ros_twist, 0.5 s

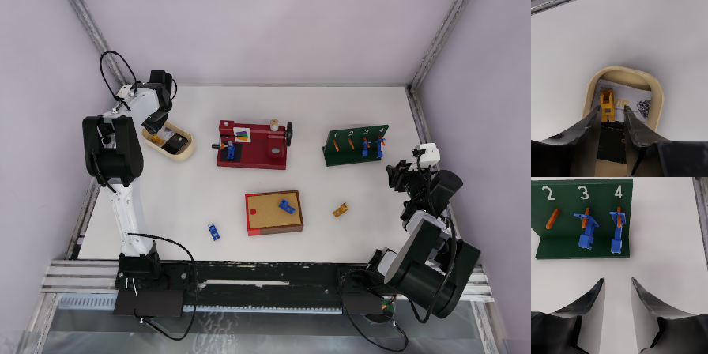R 305 -391 116, 96 13 -26, 14 -99 0, 24. L 475 390 82, 25 64 -72, 94 -33 2, 22. Camera -147 -22 874, 48 2 -88, 2 -100 -1

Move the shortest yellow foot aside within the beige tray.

right_twist: {linear: {x: 0.000, y: 0.000, z: 0.000}, angular: {x: 0.00, y: 0.00, z: 0.00}}
right_gripper: {position: 0.023}
left_twist: {linear: {x: 0.000, y: 0.000, z: -0.001}, angular: {x: 0.01, y: 0.00, z: 0.01}}
left_gripper: {position: 0.021}
